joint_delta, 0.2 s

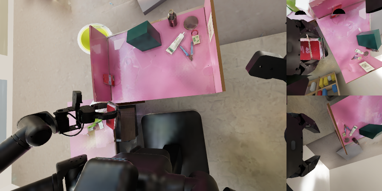R joints -93 -113 75 -137 -18 47 58, 413 -497 331, 60 -7 -80, 72 -39 58, 100. L joints -8 147 -6 -146 146 29 -11, 259 161 238, 7 -44 -90, -42 -83 37, 93. Camera 273 -237 853, 5 34 -94, -11 -93 -35

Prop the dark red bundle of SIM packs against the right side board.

R500500500500500500500499 L505502502502497496498486
